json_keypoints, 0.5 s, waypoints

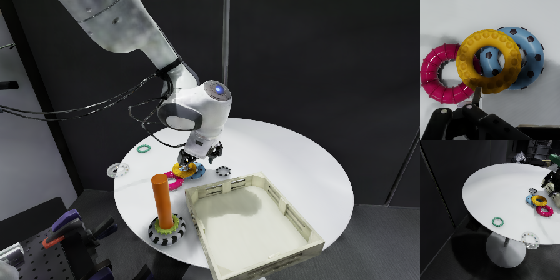R 590 7 73, 13 40 -91, 94 -33 -1, 88. Camera 185 -484 536, 60 63 -49, 72 -69 0
{"arm": {"points": [574.0, -41.3, 182.0, 539.0, 24.3, 73.6, 640.5, -11.3, 72.6]}}

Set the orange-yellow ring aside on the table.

{"arm": {"points": [536.6, -31.0, 171.7, 501.9, 35.1, 63.4, 603.6, 0.0, 62.9]}}
